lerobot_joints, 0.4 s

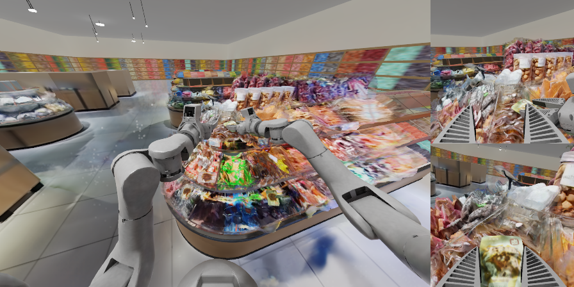R joints -17 -37 -23 -115 48 -54 -10, 753 -90 1237, 87 38 -32, 45 -88 16, 65. L joints 42 4 16 -157 -31 77 32, 591 56 1337, 97 -23 -10, -23 -97 0, 78. Base. Camera 53 25 1551, 84 -1 -55, 0 -100 1
{"right_j1.pos": -17.3, "right_j2.pos": -37.3, "right_j3.pos": -23.0, "right_j4.pos": -114.9, "right_j5.pos": 47.5, "right_j6.pos": -54.0, "right_j7.pos": -9.7, "right_grip.pos": 54, "left_j1.pos": 42.2, "left_j2.pos": 4.3, "left_j3.pos": 15.8, "left_j4.pos": -156.6, "left_j5.pos": -30.7, "left_j6.pos": 77.0, "left_j7.pos": 31.5, "left_grip.pos": 65, "forward.pos": 0.0, "left.pos": 0.0, "turn_left.pos": 0.0}

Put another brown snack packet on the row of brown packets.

{"right_j1.pos": -15.9, "right_j2.pos": -35.7, "right_j3.pos": -26.3, "right_j4.pos": -110.5, "right_j5.pos": 44.8, "right_j6.pos": -50.7, "right_j7.pos": -8.7, "right_grip.pos": 53, "left_j1.pos": 42.2, "left_j2.pos": 4.3, "left_j3.pos": 15.8, "left_j4.pos": -156.6, "left_j5.pos": -30.7, "left_j6.pos": 77.0, "left_j7.pos": 31.5, "left_grip.pos": 66, "forward.pos": 0.0, "left.pos": 0.0, "turn_left.pos": 0.0}
